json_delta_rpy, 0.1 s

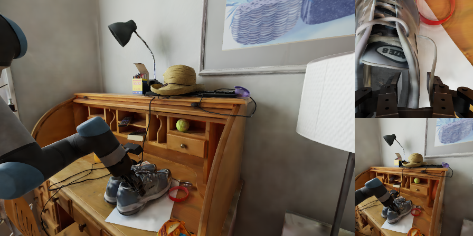R 456 -382 82, 38 -24 -89, -22 -96 16, 31. Camera 124 -753 444, 83 52 -18, 53 -85 1

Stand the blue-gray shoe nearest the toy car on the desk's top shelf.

{"arm": {"position": {"x": 0.8, "y": 0.2, "z": 0.0}}}
